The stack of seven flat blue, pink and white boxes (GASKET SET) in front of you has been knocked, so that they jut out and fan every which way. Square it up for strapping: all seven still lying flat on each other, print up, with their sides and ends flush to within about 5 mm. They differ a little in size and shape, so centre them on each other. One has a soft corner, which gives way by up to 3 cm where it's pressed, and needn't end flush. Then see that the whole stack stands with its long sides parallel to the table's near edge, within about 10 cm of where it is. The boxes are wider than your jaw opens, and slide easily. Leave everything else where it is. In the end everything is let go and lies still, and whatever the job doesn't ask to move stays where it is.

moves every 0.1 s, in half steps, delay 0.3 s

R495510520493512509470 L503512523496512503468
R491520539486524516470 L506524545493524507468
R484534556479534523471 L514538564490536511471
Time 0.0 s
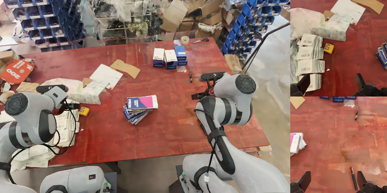C557 R572683364495589546599500511090e570639214 L393680349494588547600502508090e424639201

R478540570474540527488 L522548578488542511489
R474546575470542526500 L530552579485544510500
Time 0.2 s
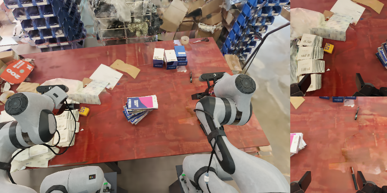C557 R572684365495589545600502508072e570637216 L393681350494588547600504505069e424637203

R472548575470544526500 L534552577484544512500
R470548571470544526500 L535548573484544512500
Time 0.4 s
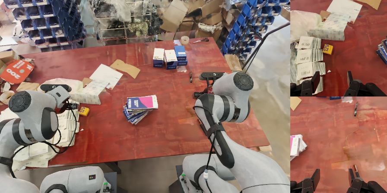C557 R571687368493591541600509499060e569632221 L394685354496589545600506496058e421633206

R469548564470544524500 L535548569486544512500
R468548558473542523500 L536548565487544510500
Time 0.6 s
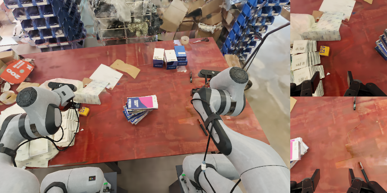C557 R569692372491593534598514488060e569626229 L397690358499591542599508485058e417628212

R464548556473542521500 L538550562488544511500
R463550551473542521500 L540550560488542511500
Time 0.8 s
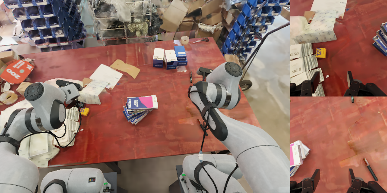C557 R567696376488595528595519477060e568620237 L400695363501592538596510474058e414623218

R461550551475544519500 L541552558488542511500
R461552549476544517500 L543552558489542509500
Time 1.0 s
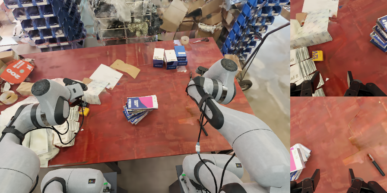C557 R564700379486596523592521466060e568617245 L403699366503594535593511464058e412620225

R459552549476544515500 L543552558489544507500
R457554547476542513500 L545554557489544507500
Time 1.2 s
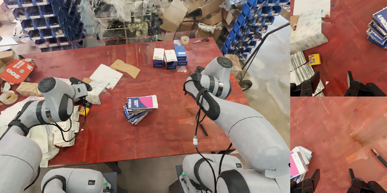C557 R562705381484597517587522456060e567614252 L407704369504595532588512454058e410617231

R456554544478542513500 L549554555489542505500
R454554544478542511500 L553554554490542503500
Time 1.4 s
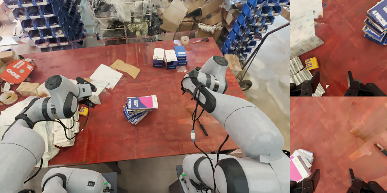C557 R559709383483598513581522446060e567612259 L410708372505596528582512445058e409615237

R452554542481544509500 L557554554490542501500
R452554542481544508500 L560554552490542499500
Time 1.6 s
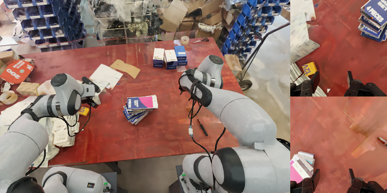C557 R556714385481598509575520437060e567611265 L413713375506597525576512436058e408613244

R450552540483544508500 L560554552490542497500
R449552537483544506500 L562556551492542497500
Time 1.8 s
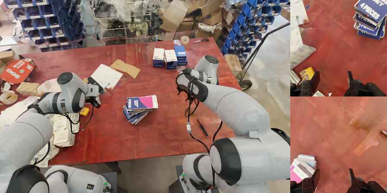C557 R553718387481598505568517429060e566610271 L417717377507597521568510428058e408611251

R447552535485544506500 L562556549492542497500
R445552533485544504500 L564556547494540497500
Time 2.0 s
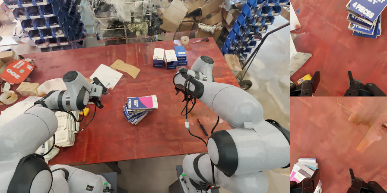C557 R550723389480598503560514421060e566610277 L421722380510598517560508421058e409611258

R441552532487544504500 L565554545495540495500
R439550530488544502500 L567554543497540496500
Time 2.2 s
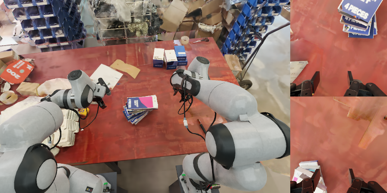C557 R546727391480598501552511415060e565610282 L425726382512598514551506414058e410610265

R438550528490544503500 L567552543497542496500
R434548525492544501500 L569552540497542496500
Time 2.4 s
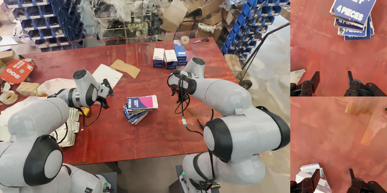C557 R543731392480598499543508410060e565611286 L430731384513599511542504409058e412611271

R431548521492542501500 L572552538497540496500
R427544516492542501500 L574550534499540496500
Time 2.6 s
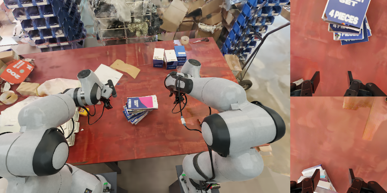C557 R539735393481598498533505406060e564611291 L434735386515599508532502405058e415611276

R425542514494542499500 L579548531499540496500
R426528526496532499500 L580530535500530498500
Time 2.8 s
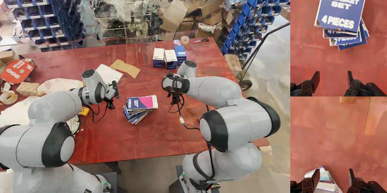C557 R535739394481598498523503403060e564612294 L439739387517598505522501403058e418612282

R426514536498520500500 L581514543500518498500
R426504528500510500500 L584502536501508496500
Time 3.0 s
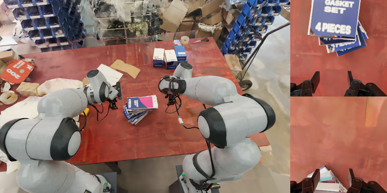C557 R530743394481598498513501401060e563613298 L444743389518598502512500401058e421614286

R427500518 L583498525501504494500
R444500509 L563496513
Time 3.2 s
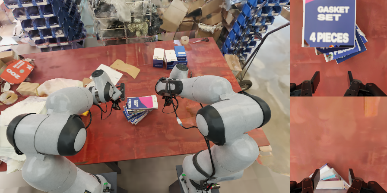C557 R524745395480598498507500400060e562614300 L449745390517598501506500400058e424615290

R451498503500502500500 L556494506
R457496504500500502500 L550490505499498494500
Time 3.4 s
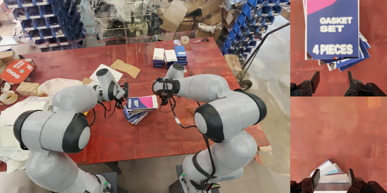C557 R519745397479598498506500400060e561615302 L455745392518598501504500400058e425616292

R467494508 L542490506499496494500
R469494518502496502500 L546488506501492494500
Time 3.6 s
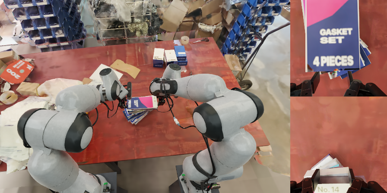C557 R515745396479598498506499400060e561615303 L458745392519598501502500400058e426616293

R472492527502494502500 L548486506501490494500
R474492531502490502500 L550484507501488494500
